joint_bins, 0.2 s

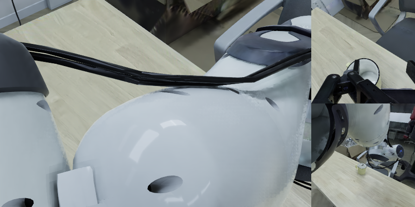R joints -48 63 43 -82 29 142 94, 785 -76 191, 47 68 -56, 67 -69 -27, 72. Camera 233 -347 770, 48 51 -72, 73 -69 0

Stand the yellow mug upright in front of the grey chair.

128 128 128 128 129 129 127 254
